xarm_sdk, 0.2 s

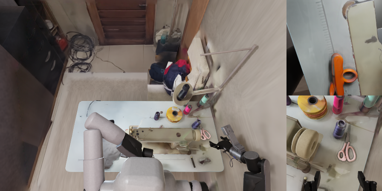R 261 -439 233, 54 17 -83, 35 -94 3, 70. L 165 -22 44, -2 -10 -99, 98 -20 0, 48. Camera 38 15 1215, 48 -1 -88, 0 -100 1
right.set_servo_cartesian([260.9, -438.8, 233.3, 177.7, -34.2, 21.9])
right.set_gripper_position(850)
left.set_servo_cartesian([165.3, -21.9, 43.7, -179.8, 5.9, 78.4])
left.set_gripper_position(575)

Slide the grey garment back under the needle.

left.set_servo_cartesian([168.6, -21.0, 64.0, -180.4, 6.0, 78.4])
left.set_gripper_position(579)
